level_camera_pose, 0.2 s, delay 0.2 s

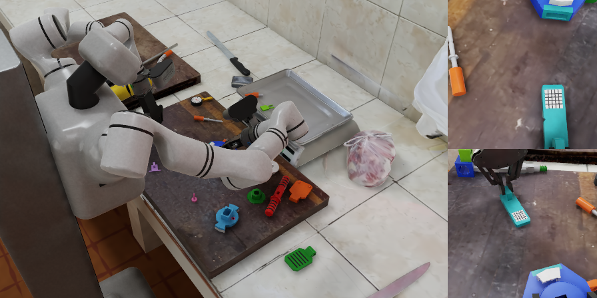R -3 936 1010, -51 71 49, 70 0 72, 51. L -203 951 1112, 25 96 -9, -38 1 -92, 9. Camera 1010, 0 68 73, 100 0 0
R499734503449571549570500572051 L449738528525596491462501408009

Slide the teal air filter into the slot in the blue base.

R501733504446571545564500576036 L455732525524597490461500408000
